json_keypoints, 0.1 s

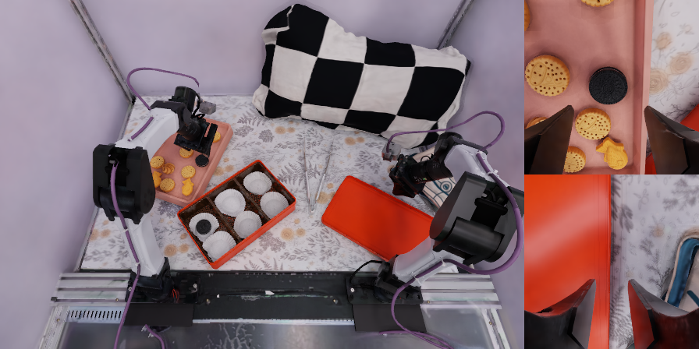R 291 -388 73, 28 42 -86, 84 -54 2, 34. L 426 238 88, 36 -15 -92, -37 -93 0, 66. Camera -123 11 857, 51 2 -86, 1 -100 -2
{"right": {"points": [256.4, -437.9, 176.8, 267.8, -373.4, 72.7, 313.3, -402.7, 73.5]}, "left": {"points": [383.2, 255.9, 198.6, 410.0, 198.5, 88.0, 441.7, 278.3, 87.7]}}

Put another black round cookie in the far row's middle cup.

{"right": {"points": [256.3, -437.8, 176.7, 267.9, -373.3, 72.7, 312.9, -402.4, 73.5]}, "left": {"points": [383.1, 255.9, 193.2, 410.9, 201.3, 82.6, 440.4, 275.5, 82.2]}}
